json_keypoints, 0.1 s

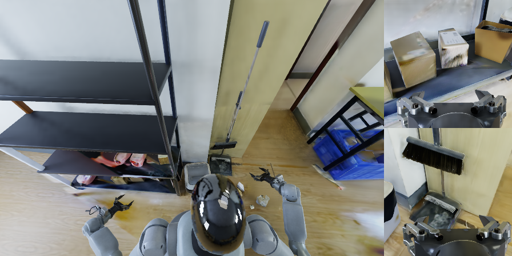R 425 -444 388, 74 33 -58, 41 -91 1, 97. L 299 573 236, 71 -40 -57, -49 -87 0, 97. Camera -49 64 1491, 65 -2 -76, -3 -100 -1
{"right": {"points": [335.8, -483.3, 457.6, 401.1, -390.9, 387.0, 448.8, -497.3, 388.2]}, "left": {"points": [213.9, 620.7, 304.6, 271.1, 521.7, 235.9, 327.9, 623.5, 235.3]}}

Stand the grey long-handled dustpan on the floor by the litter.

{"right": {"points": [344.2, -482.4, 463.4, 410.7, -391.0, 396.0, 457.1, -488.5, 396.0]}, "left": {"points": [212.9, 610.9, 307.4, 275.7, 523.0, 239.3, 320.0, 598.1, 239.0]}}
